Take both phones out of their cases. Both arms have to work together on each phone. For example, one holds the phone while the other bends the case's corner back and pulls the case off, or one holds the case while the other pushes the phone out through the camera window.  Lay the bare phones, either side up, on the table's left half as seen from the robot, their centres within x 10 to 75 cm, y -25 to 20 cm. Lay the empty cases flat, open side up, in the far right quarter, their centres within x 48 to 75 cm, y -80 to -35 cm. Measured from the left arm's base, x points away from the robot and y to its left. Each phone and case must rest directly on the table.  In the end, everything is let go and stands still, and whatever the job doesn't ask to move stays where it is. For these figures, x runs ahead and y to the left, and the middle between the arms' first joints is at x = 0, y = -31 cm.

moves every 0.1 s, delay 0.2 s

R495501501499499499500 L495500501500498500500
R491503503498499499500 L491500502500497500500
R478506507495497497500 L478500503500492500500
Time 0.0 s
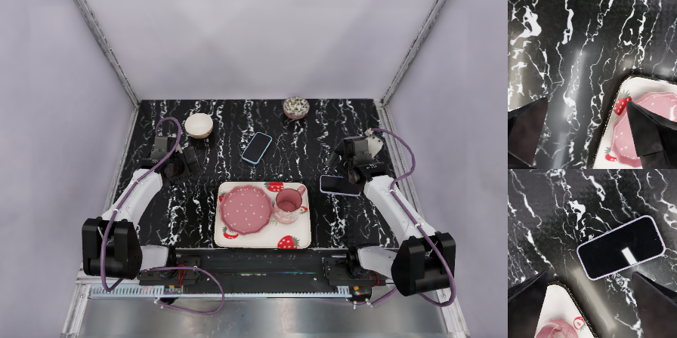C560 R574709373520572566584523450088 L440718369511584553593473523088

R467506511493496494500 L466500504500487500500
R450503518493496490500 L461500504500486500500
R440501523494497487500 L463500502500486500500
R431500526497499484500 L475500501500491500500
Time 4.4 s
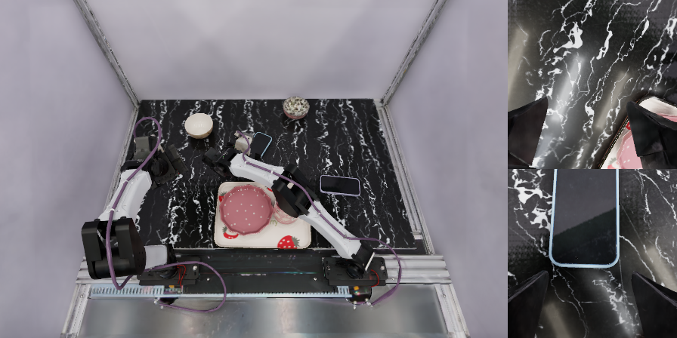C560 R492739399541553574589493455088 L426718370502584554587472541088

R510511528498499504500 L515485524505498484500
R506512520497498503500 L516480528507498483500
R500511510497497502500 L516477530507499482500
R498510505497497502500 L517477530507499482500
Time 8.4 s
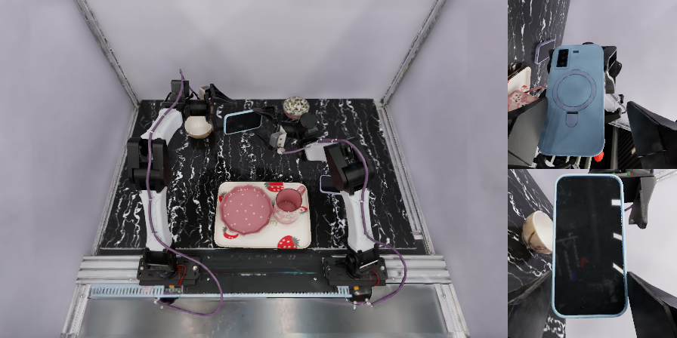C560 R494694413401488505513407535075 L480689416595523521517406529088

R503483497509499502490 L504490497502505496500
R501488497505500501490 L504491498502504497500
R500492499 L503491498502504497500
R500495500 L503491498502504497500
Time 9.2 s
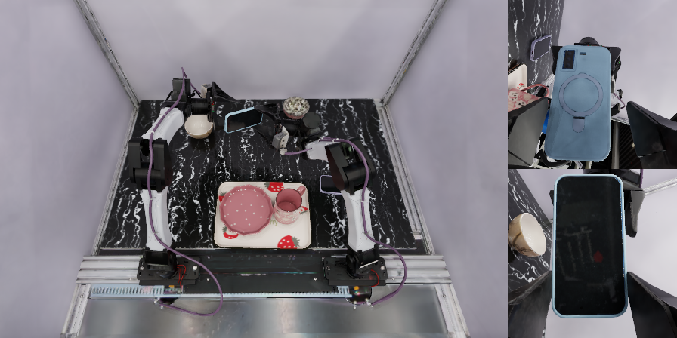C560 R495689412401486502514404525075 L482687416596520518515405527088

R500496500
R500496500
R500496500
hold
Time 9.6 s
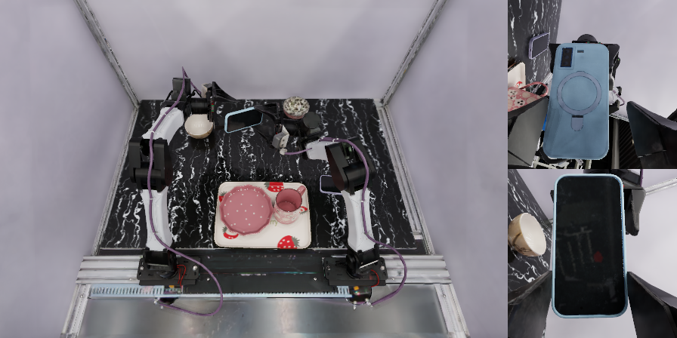C560 R495689412401486502514404525075 L482686416597519517514405527088

hold
R500503501
R500503501
R500503501
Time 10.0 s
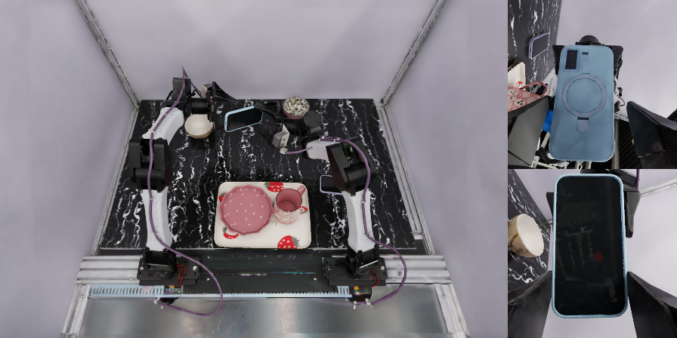C560 R495687412401486502514404525075 L482686416597519517514405527088

R500503500
R500503500
R500503500
R500503500
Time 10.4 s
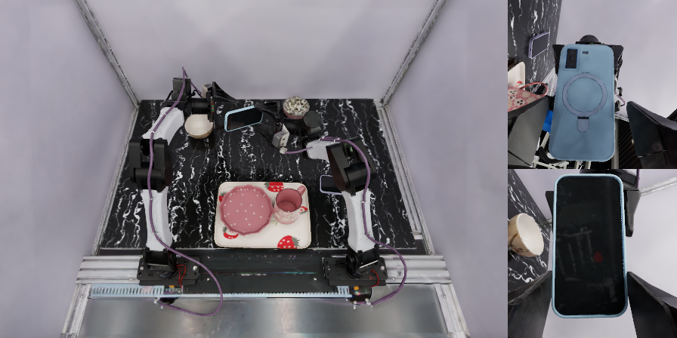C560 R495687412401485503515404525075 L482686416597519517514405527088

R499503500
R499503499
R500503499
R500503500 L500504500499499500500
R500503500 L500508499498499501500
R499503499 L502509497498500501500
R499503499 L504510496
R498502498500499500490 L509510494497502501500
R497502498 L513509492497503501500
R495501497 L515509491497503501500
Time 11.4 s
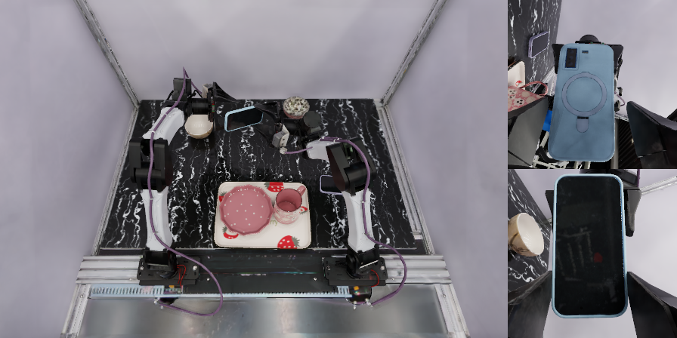C560 R495688412401486503515404525075 L482686415597519516515405527088

R495501496500498500490 L516508490498503501500
R494501496 L512504493500502500500
R494501496 L508502496501501500500
R494501496 L503502498
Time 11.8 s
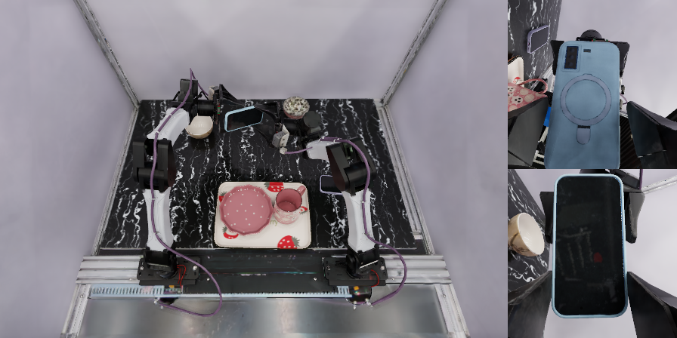C560 R496688412401486503515404525075 L488687413597520512516405528088

R494501496 L500502500
R495501496 L499502500
R496501497 L499502500
R497501498 L499503500
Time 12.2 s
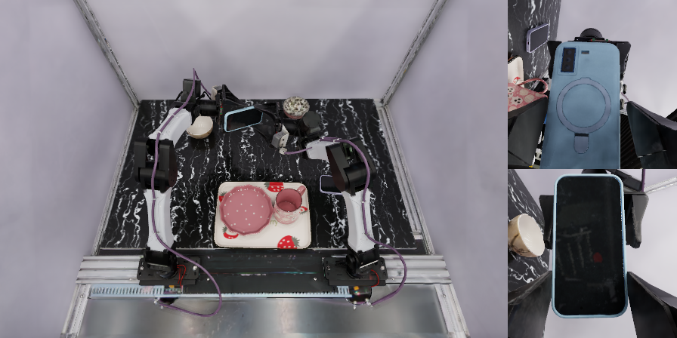C560 R495688412401486503515404525075 L489687412597520511516405527088

L499503500
L499503499
hold
hold
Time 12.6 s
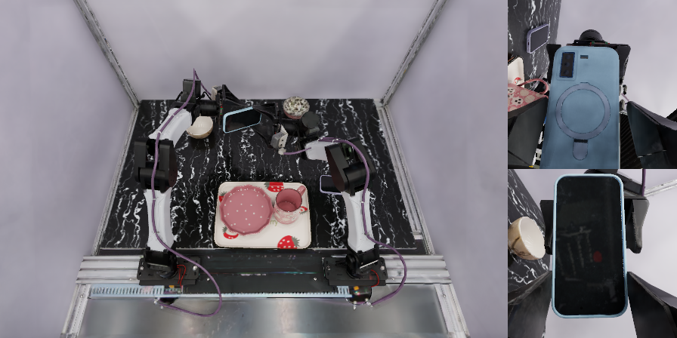C560 R494688411401486502514404526075 L489688412598520511516405527088

L500496500
L500495500
L500495500
L500495499
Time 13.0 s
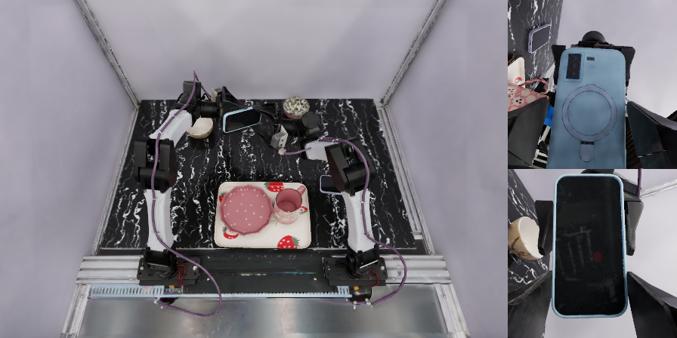C560 R494688411401485502515404525075 L489689412597520511516405528088

L500495499
L500496499
L500495499
L500496499
L499496499
L500496499
L500498499
L500499500
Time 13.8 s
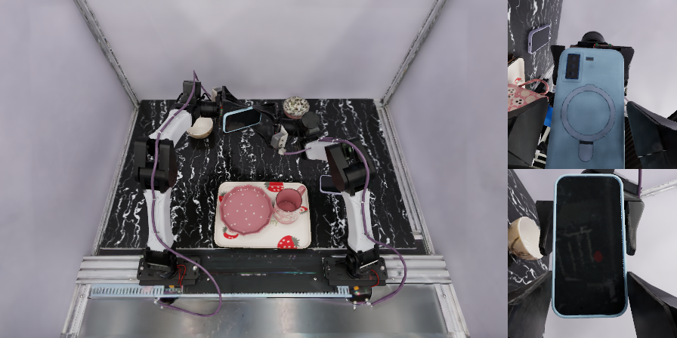C560 R494688411401485502515404525075 L489688412597520511516405527088

hold
hold
hold
hold
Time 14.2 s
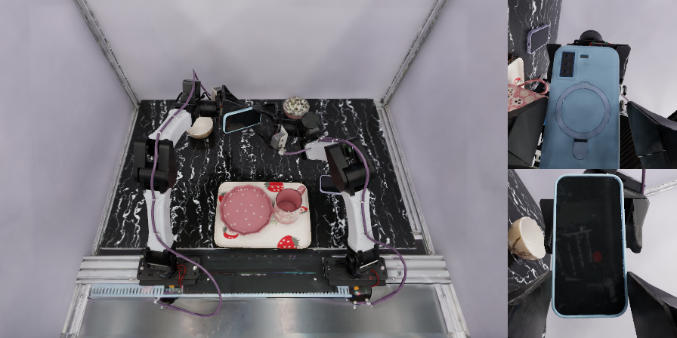C560 R494688411401486502514404526075 L489688412597520512516405527088

L500501500499500500460
L500501500499500500460
L500500500499501500460
R500502500 L500500500500501500460
R500502500499500500514 L500500500500501500460
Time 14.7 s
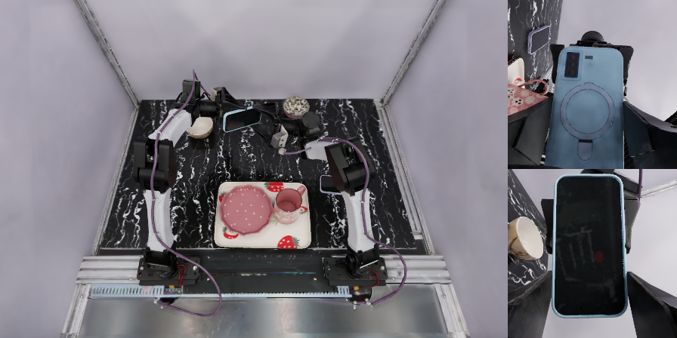C560 R494687411401485502515404525075 L489688412597520512516405527075

R500502500500500499514 L500500500500501500460
R500502500500500499513
R500504500
R500504500 L500499502
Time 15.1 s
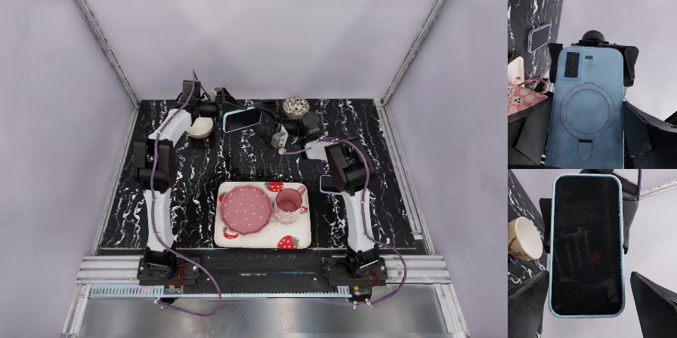C560 R494687411401485501515404524086 L489688412597521511517406529075

R500504500
R500504500 L500502501
R504502494 L500503500
R509500489 L501503499501501499490
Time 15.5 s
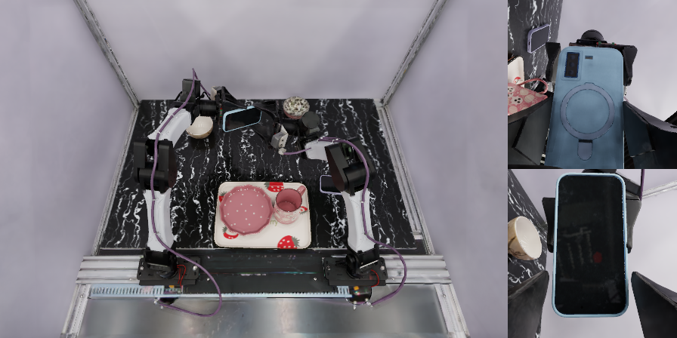C560 R494687411401485501515404523087 L489687412597521511517405527075

R520499476497500499500 L500506497509502501490
R531493466497501499500 L499509494516503502490
R531496471493501498500 L496516490529504505490
R530502485489502496500 L492523487538505507490
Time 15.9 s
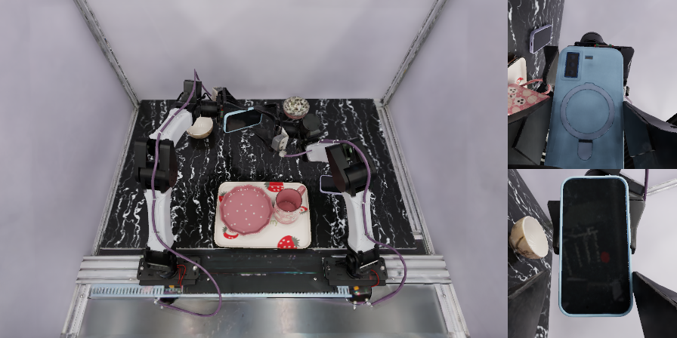C560 R496689408401486503514405527087 L490689411597521510518405524075

R520515516481505493500 L490533483550507510490
R514530537472507490500 L489532482561510512490
R510542548466508487500 L489532483569513514490
R510550553463509485500 L489534486572515515490
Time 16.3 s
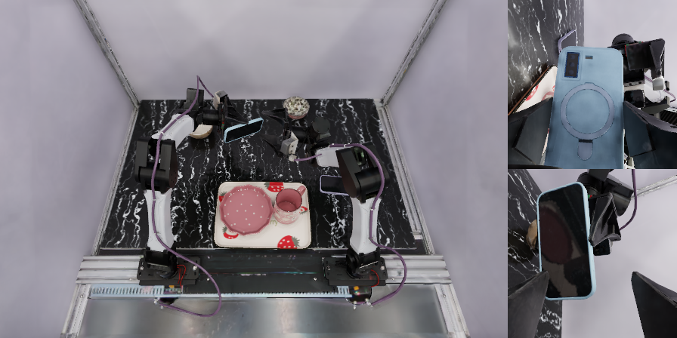C560 R502690405401491505510407536087 L489700407596524510525403496075

R515567546458510482500 L489542487572518516490
R523570543458512480500 L489552481567521517490
R530565533460513478460 L492556475560524517490
R532560519460511478460 L494557477557524517490
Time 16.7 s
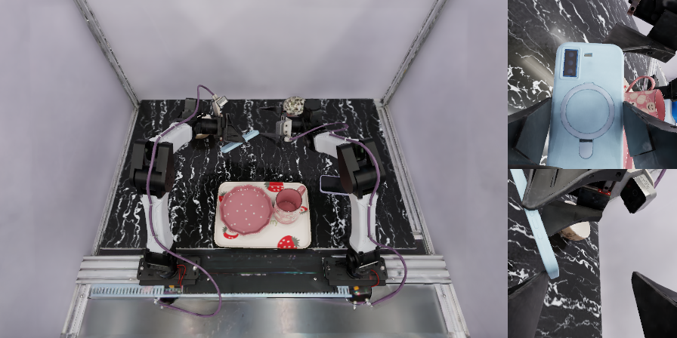C560 R501700416400507507499423564088 L485713404594531516534431436075

R519559493456506479460 L495544485552522514490
R506559475454503480473 L495536491546519511490
R488553460453501481478 L495524495534514508490
R473546451455500482489 L496518496525510506490
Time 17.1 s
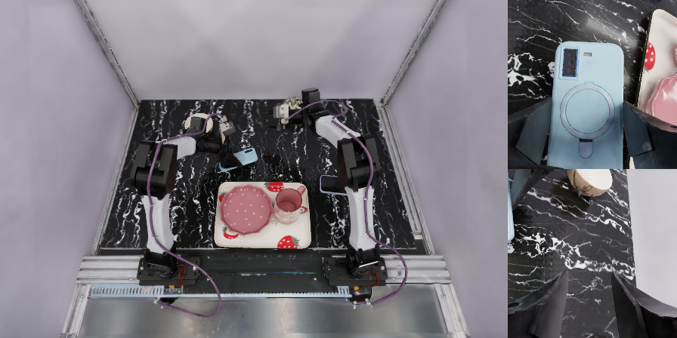C560 R507709426404526513496443582046 L484731396592538510524466409075

R459536447461498484500 L498511497515506504490
R455528447465499486500 L499507497509503502490
R465524459472501489500 L499506495504502502490
R477521471479503492500 L499506493
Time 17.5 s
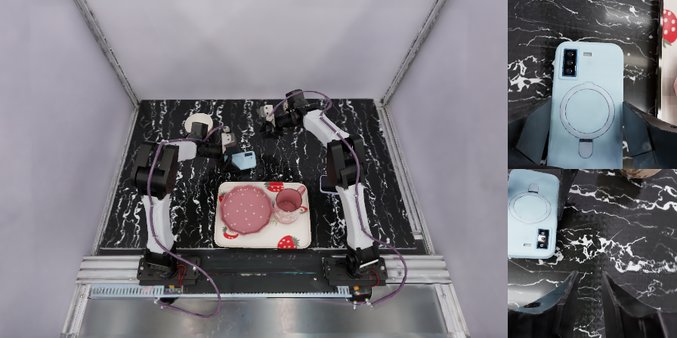C560 R498720415411546497487480597024 L483736396591541511513496401075

R490521485485504495500 L499506492
R498522494490504497500 L499506492
R502519499493503498500 L499505493
R502518500495503499500 L499502496
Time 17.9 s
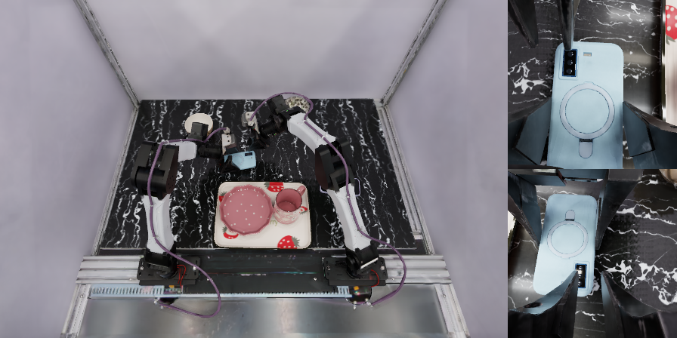C560 R489724405415551488485497599024 L483737396591541511512499401075

R502515500496502499500 L500499498
R502513500496502500500
R502511500496502500500 L500498500
R502511501496502500500 L500497501
